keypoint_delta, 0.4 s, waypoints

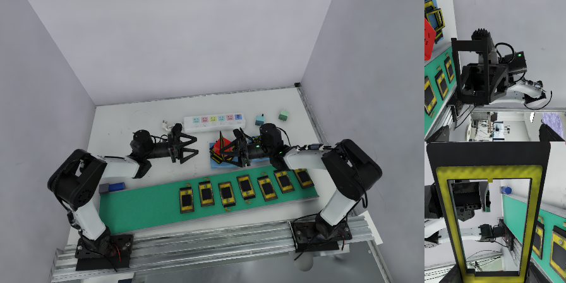R 27 788 448, -98 22 -3, 22 98 -4, 57. L -87 754 469, 99 2 12, 1 -100 3, 83. Camera 967, -2 84 55, 100 3 0

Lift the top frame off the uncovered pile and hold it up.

R475488498509468500479439505 L513500500501506501501497501
